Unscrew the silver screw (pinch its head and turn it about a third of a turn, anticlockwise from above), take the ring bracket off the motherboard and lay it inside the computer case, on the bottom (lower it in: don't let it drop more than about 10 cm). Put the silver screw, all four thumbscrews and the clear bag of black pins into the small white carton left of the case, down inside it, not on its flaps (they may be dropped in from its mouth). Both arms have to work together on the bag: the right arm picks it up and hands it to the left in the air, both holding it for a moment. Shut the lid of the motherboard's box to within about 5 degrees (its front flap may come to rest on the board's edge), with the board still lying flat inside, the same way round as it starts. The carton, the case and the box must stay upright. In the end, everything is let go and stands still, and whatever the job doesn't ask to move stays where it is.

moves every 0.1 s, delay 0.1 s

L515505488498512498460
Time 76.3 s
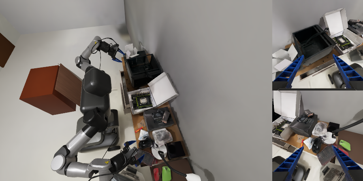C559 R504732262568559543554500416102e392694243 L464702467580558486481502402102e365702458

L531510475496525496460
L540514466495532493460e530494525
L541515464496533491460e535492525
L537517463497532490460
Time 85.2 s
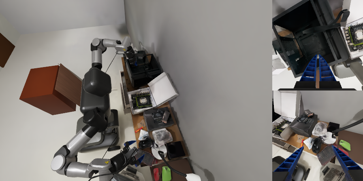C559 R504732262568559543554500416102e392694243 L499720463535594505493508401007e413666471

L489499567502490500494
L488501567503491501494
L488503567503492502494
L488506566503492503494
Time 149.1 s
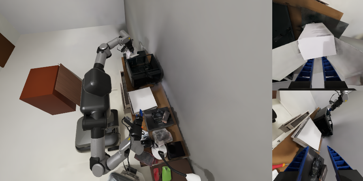C559 R504726330511544589541416536066e441719238 L487740536523594526452488587024e423684475

hold
L498485499
L496470498501500499500
L490456494502500497500
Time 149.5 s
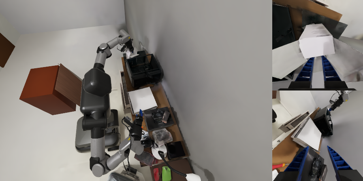C559 R504726330511544589541416536066e441719238 L486737536522594526451488587024e422682475

L484453488
L482461490500500501500
L486469490499500502500
L495482494
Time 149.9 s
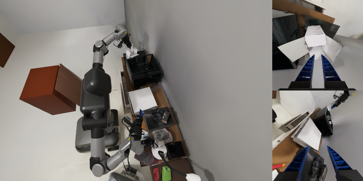C559 R504726330511544589541416536066e441719238 L480721532522594526451488586024e416674474

L499493499
hold
hold
hold
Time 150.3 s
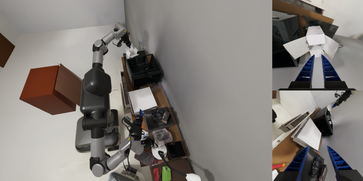C559 R504726330511544589541416536066e441719238 L479717531522594526451488586024e416672473

hold
hold
hold
hold
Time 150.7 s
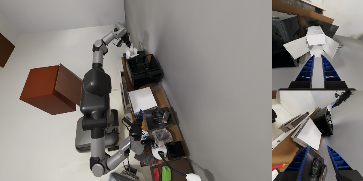C559 R504726330511544589541416536066e441719238 L479718531522594526451488586024e416672473

hold
hold
hold
hold
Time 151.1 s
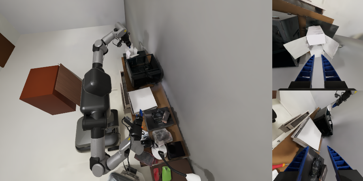C559 R504726330511544589541416536066e441719238 L479717531522594526451488587024e416672473

hold
hold
hold
hold
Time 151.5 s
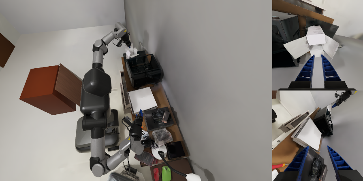C559 R504726330511544589541416536066e441719238 L479717531522594526451488587024e416672473

done
